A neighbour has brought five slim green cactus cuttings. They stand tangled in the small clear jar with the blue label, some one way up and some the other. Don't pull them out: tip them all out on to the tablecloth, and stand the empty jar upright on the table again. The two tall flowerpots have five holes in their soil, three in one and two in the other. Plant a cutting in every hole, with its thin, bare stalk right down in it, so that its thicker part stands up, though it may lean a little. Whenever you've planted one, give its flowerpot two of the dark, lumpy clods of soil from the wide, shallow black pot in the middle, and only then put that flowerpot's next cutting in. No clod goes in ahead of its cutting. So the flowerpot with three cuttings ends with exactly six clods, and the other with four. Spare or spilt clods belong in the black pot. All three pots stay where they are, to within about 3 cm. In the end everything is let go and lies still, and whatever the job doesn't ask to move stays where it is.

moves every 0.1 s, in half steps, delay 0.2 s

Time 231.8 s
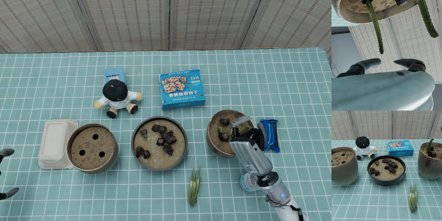C567 R558660307538515591414468540026e600635207 L388674275534581547494452587096e374600196

R476478497486494499500
R450454494470486499500
R432458489460478498500
R426478489456478498500
R422502489454478496514
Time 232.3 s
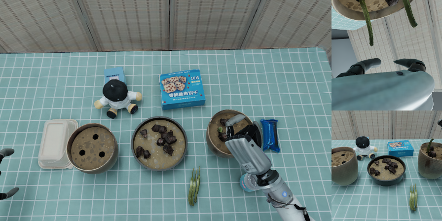C567 R550654306530531590411475538026e606625207 L388674275534581547494452587096e374600196

R418514490456476498514
R420534490456476496509
R420542490456476496500
R420554490456476496500
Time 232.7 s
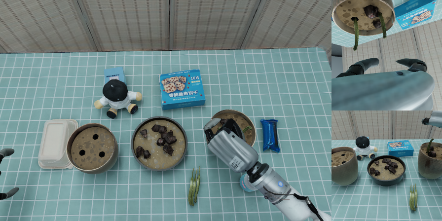C567 R534657304516559579405487529036e609610215 L388674275534581547494452587096e374600196

R422562491458476496500
R426572493458478494500
R428574495462476494500
R430576495466476496500
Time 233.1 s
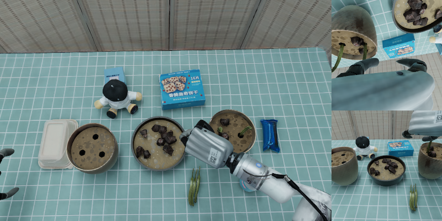C567 R518670301506582557402495517036e602602232 L388674275534581547494452587096e374600196

R432578495468478495500
R436582493470480495500
R440582493474480497500
R456568494482484499500
